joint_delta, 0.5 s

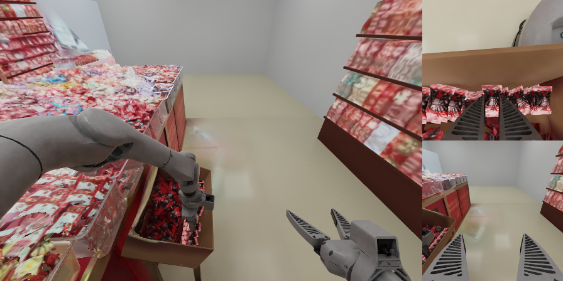R joints -128 3 9 -163 5 -16 7, 339 -260 103, 93 1 -37, 2 -100 1, 119. L joints -36 13 136 -73 -56 34 -30, 484 110 -210, -1 0 -100, -100 6 1, 29. Base. Camera 46 28 550, 83 0 -55, 0 -100 0

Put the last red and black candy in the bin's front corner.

L357587510328479537500496 B500500500
